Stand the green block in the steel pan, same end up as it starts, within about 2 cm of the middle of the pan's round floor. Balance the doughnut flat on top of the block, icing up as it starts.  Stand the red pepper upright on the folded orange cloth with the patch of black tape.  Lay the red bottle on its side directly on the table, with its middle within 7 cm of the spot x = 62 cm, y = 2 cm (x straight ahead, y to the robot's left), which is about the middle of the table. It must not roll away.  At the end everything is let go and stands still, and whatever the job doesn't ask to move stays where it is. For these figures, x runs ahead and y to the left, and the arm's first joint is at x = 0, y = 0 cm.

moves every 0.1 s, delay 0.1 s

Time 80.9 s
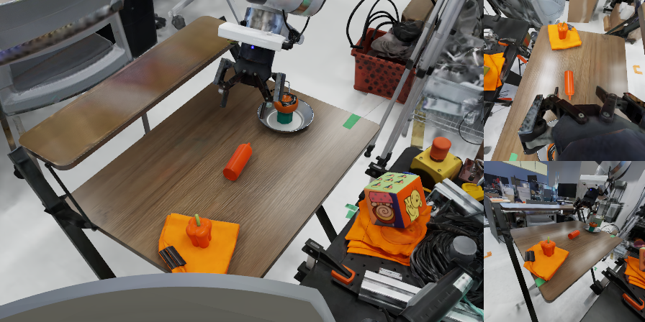C543 R504690478475582448409499541088e592576437

R505499498
R504499498
R503499498
R501498498
R500498498
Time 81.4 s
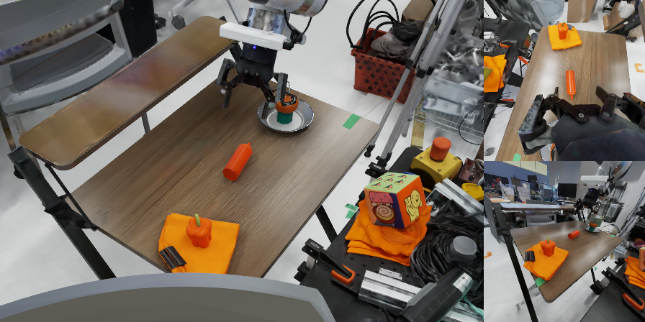C543 R505691478476582447410500543088e592576437

R500497498
R500497498
R500498499
hold
hold
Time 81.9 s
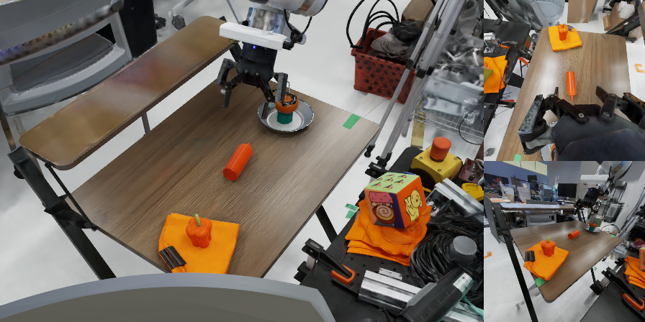C543 R505690477476581447409500543088e593575437

hold
hold
hold
hold
hold
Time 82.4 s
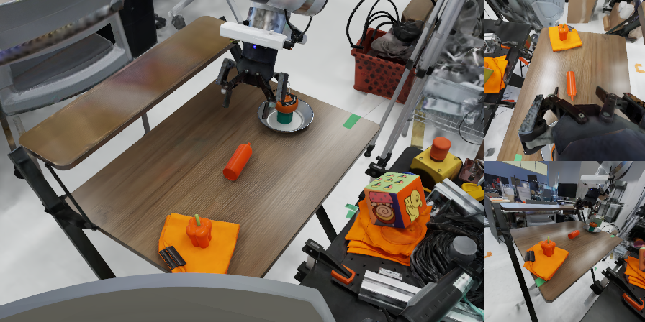C543 R505690477476581447410501543088e593575437

hold
hold
hold
hold
hold
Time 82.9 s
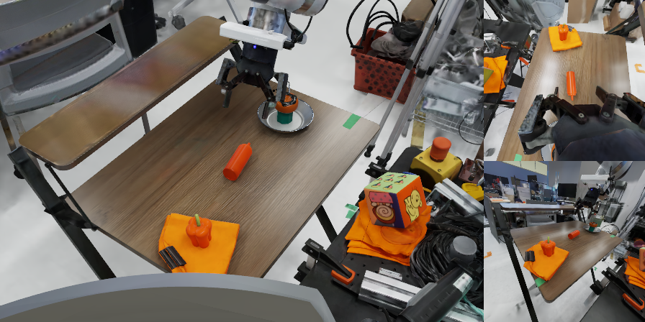C543 R505690477476581447410501543088e593575437

hold
hold
hold
hold
hold
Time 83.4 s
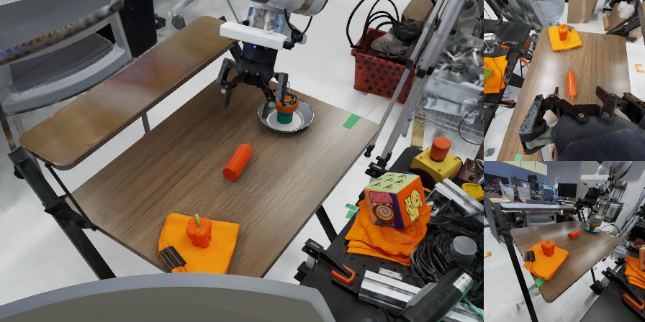C543 R505690477476581447410501543088e593575437

done
